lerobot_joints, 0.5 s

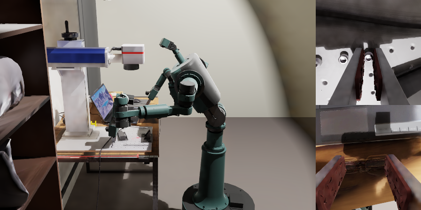R joints 149 -108 41 124 -22 -132 -146, 536 -234 101, 49 0 -87, 0 -100 0, 35. L joints -38 58 19 -109 -79 65 -84, 642 248 36, 16 -11 -98, 6 -99 12, 7. Base. Head 17 64. Camera 105 1826 855, 16 -93 -34, -99 -17 0
{"right_j1.pos": 148.6, "right_j2.pos": -108.1, "right_j3.pos": 41.4, "right_j4.pos": 124.4, "right_j5.pos": -21.8, "right_j6.pos": -132.4, "right_j7.pos": -145.6, "right_grip.pos": 41, "left_j1.pos": -38.4, "left_j2.pos": 58.5, "left_j3.pos": 18.6, "left_j4.pos": -108.7, "left_j5.pos": -79.5, "left_j6.pos": 65.4, "left_j7.pos": -84.1, "left_grip.pos": 8, "forward.pos": 0.0, "left.pos": 0.0, "turn_left.pos": 0.0, "pan.pos": 17.2, "tilt.pos": 64.1}

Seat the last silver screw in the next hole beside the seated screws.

{"right_j1.pos": 148.6, "right_j2.pos": -108.1, "right_j3.pos": 41.4, "right_j4.pos": 124.4, "right_j5.pos": -21.7, "right_j6.pos": -132.4, "right_j7.pos": -145.6, "right_grip.pos": 40, "left_j1.pos": -40.8, "left_j2.pos": 68.2, "left_j3.pos": 19.6, "left_j4.pos": -95.0, "left_j5.pos": -93.8, "left_j6.pos": 73.4, "left_j7.pos": -76.5, "left_grip.pos": 0, "forward.pos": 0.0, "left.pos": 0.0, "turn_left.pos": 0.0, "pan.pos": 17.2, "tilt.pos": 64.1}
